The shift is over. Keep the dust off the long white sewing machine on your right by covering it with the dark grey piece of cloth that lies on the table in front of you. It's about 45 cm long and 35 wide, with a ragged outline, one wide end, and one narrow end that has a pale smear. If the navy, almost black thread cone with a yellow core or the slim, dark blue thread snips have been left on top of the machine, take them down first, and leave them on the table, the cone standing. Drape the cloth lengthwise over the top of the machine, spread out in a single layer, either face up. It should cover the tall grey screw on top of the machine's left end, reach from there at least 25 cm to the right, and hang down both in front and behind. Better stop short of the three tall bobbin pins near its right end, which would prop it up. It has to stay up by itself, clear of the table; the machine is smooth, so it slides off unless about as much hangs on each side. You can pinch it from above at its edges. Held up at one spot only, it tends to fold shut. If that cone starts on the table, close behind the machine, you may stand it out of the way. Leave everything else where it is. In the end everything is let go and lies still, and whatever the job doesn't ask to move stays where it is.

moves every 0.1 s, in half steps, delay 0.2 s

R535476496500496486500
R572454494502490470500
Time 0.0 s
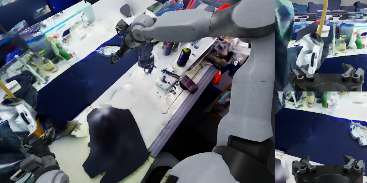C562 R464653388447582521541502591090e578557333 L381659288437530571575500566090e449662150

R581430500505490468500e439376406
R588432504505490465500e408370383
R597436511506492463500
R599438513506492463500
R593438504503492463500e426452416
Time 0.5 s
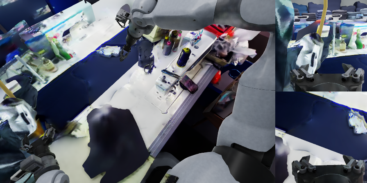C562 R481642384468593517531494595090e568539317 L381659288437530571575500566090e449662150

R590438504503492463500e432466424
R582448507505492468500
R572458505503492472500
R554468501503494477500e464492463
R554470501503494477500e458492460
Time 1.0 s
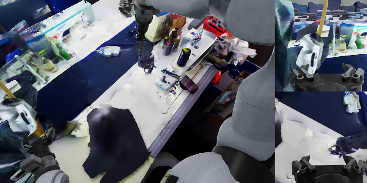C562 R503628384497599517519484597090e553529300 L381659288437530571575500566090e449662150

R565470498503492472500
R555478499503494477500
R552480496497492489500
R565480495492488497500
R574478498492486500500
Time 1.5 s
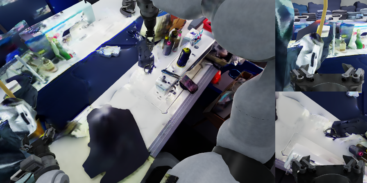C562 R516622384515597519510479597090e547527293 L381659288437530571575500566090e449662150

R575486494492486500500
R572492491490486498500
R575494491490486498500
R544496496494492500500e551496509
R545500495494492500500e556498512
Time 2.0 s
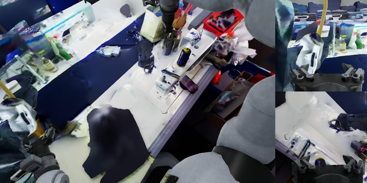C562 R535618382515598513494488599090e558524292 L381659288437530571575500566090e449662150

R555504491490486501500
R565502492490486501500
R545502495494492500500
R535500496496492499495
R537500495494492500495
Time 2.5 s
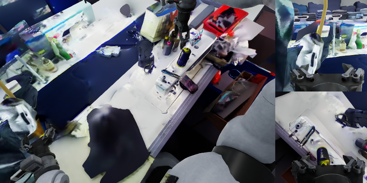C562 R548618381514599508484494599090e571523294 L381659288437530571575500566090e449662150

R538502496494494500500
R531502498496494499500
R523500497
R518500499497496500500
R517500497
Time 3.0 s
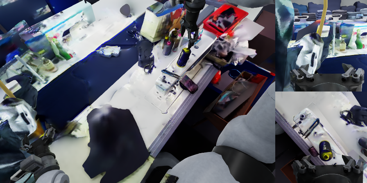C562 R556618380514599505478498598086e575523294 L381659288437530571575500566090e449662150

R517500497497498500500
R517500497
R517502500497496500500e492498497
R511500500e489498497
R504498501
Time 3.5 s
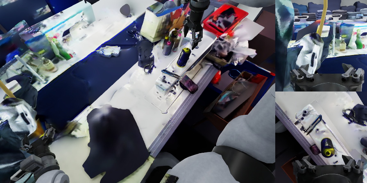C562 R560618380514599503475500597086e577523294 L381659288437530571575500566090e449662150

hold
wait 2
R503528509
R505558517
R508562509
R507552502
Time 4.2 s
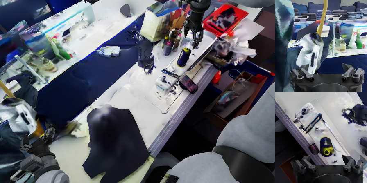C562 R561621382513599504474499597086e576524295 L381659288437530571575500566090e449662150

R503544500
R503544497e486504508
R503526497e484502504
R504520499
R500520500
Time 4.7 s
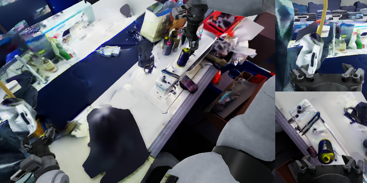C562 R561633382513599503474500597086e575526300 L381659288437530571575500566090e449662150

R500524497
R500520497
R500518497
R500518497
R500518497
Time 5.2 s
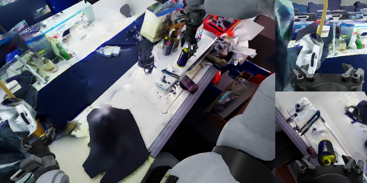C562 R562637383514599503474500597086e573526301 L381659288437530571575500566090e449662150

R499514499
R499508499500502500460
R499504499500502500460
R499504499500500500460
R499502499500500500460
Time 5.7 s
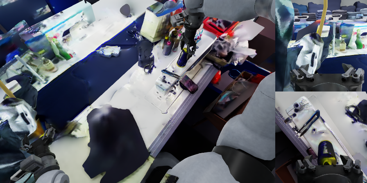C562 R562640383514599503475500597067e573527302 L381659288437530571575500566090e449662150

R499502499500500500460
R499502499500500500460
R499502499500500500460
hold
hold
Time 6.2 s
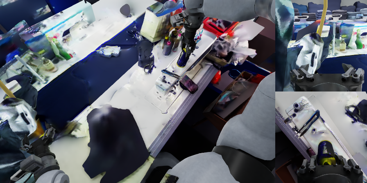C562 R562640383514599504475500597050e573527301 L381659288437530571575500566090e449662150

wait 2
R497456500
R494412503
R464400524
R437420533
R426464530
R427492532
R432508525
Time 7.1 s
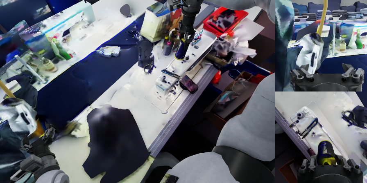C562 R553625385514599503475501597050e569526300 L381659288437530571575500566090e449662150

R430510523
R430512523
R430514520
R433522517
R435528516501496501490
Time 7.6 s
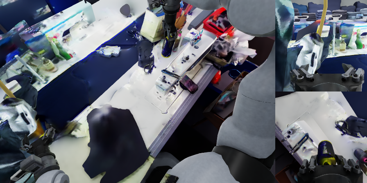C562 R536628390514599503475501597050e558532307 L381659288437530571575500566090e449662150

R438534513
R442538509501494499490
R443544505501492499490
R446548502500494500490e480526522
R450550501500494500490e484526524
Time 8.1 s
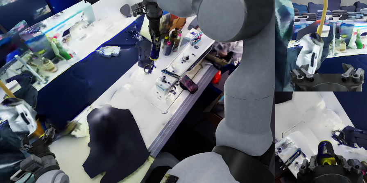C562 R520637392514599503472501596050e548538312 L381659288437530571575500566090e449662150

R452554502501494501490
R455556499501494501490
R453554498500494500490
R453552498500492500490
R452554499500492500490
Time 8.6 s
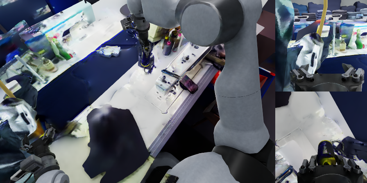C562 R508651392513599504467500594050e543545317 L381659288437530571575500566090e449662150

R452554499500494500490e481538524
R452556499501494499490e483540522
R453554501501494501490
R460558499501494501490
R465560498500494500490
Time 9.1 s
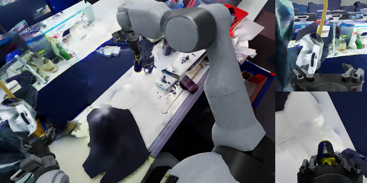C562 R497666391513599505461501592050e536555322 L381659288437530571575500566090e449662150

R466562497
R475564500
R487558501e500534520
R494548500e507528521
R493538501
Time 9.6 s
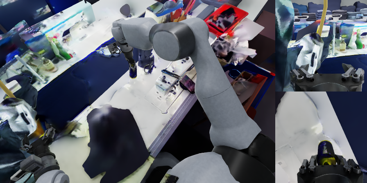C562 R489682390513599505458501591050e530565325 L381659288437530571575500566090e449662150

R494526503
R499520504
R499516504
R497514503
R499508504
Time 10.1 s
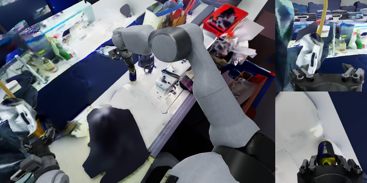C562 R488691389513599505458501591050e530570328 L381659288437530571575500566090e449662150

R499506504e513506510
R499508504e514508512
R497512503
R499510504
R500504506503500500531
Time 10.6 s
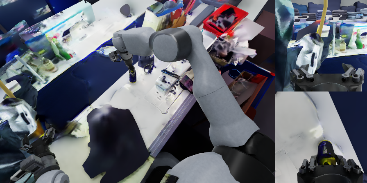C562 R488694389513599505458501591050e531573330 L381659288437530571575500566090e449662150

R500498506503500500531
R501498504500500500528
R500496506500500500511
R500496506
hold
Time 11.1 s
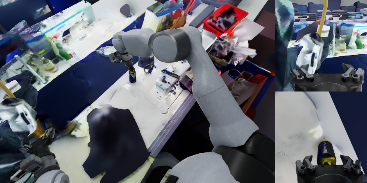C562 R488696389513599505458501591078e531573330 L381659288437530571575500566090e449662150

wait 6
R500454500
R500406500
R503380503503504506500
R514386495503508506500
R537402484498522510494
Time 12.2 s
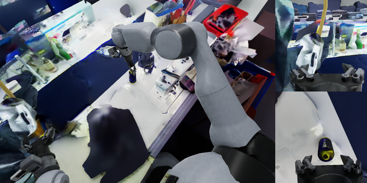C562 R488684390513599505459501591079e534567328 L381659288437530571575500566090e449662150

R544412479498532516494
R555418477500534517491
R554418472500532517494
R556424471500534517491e576426452
R558430471500534517493e564430443
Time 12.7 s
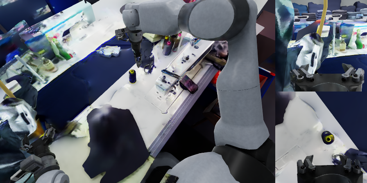C562 R498660386502600504481497598072e552548323 L381659288437530571575500566090e449662150

R570440471500534511490
R570450468497536511493
R567468466496532504490e533456445
R566478464496528499493e498458438
R560484473499524493495
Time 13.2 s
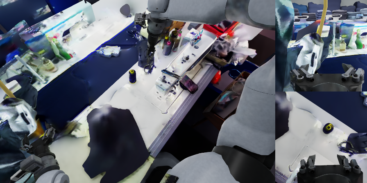C562 R514645379491600504512497599059e570533311 L381659288437530571575500566090e449662150

R564492474496526493492
R561500468494524494493e485476456
R558502471497522494495e471476450
R538500482500514494500
R531502486500512497494
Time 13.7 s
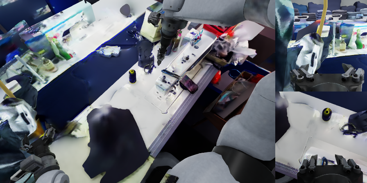C562 R529643372496600502534500594049e569526300 L381659288437530571575500566090e449662150

R530502485499512499494e464490471
R530500485497512497495e451490467
R528502489499510496500
R521504490499508499500
R516500490499508499500e473498484
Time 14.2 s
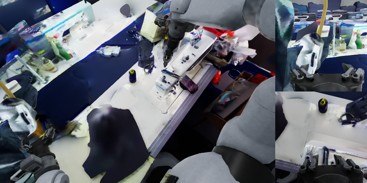C562 R537643368498600501543500590043e562523293 L381659288437530571575500566090e449662150

R514498492499508499500e466498483
R516502493500506497500
R514504492499506499500
R510500493
R506498497e487500490
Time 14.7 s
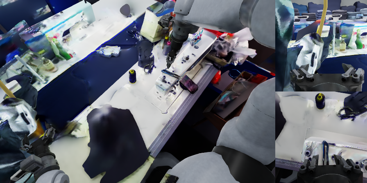C562 R541643366500600500549500587043e558523290 L381659288437530571575500566090e449662150

Re486500491
hold
hold
hold
hold
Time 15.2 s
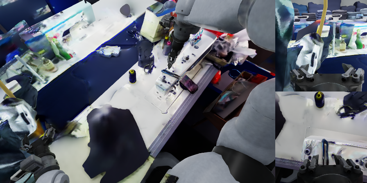C562 R542643366500600499550500587043e557523289 L381659288437530571575500566090e449662150

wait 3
R497524500501502499500
R494542500501504499500
R493548496
R494528497
R497522497
R497524500
R499526499
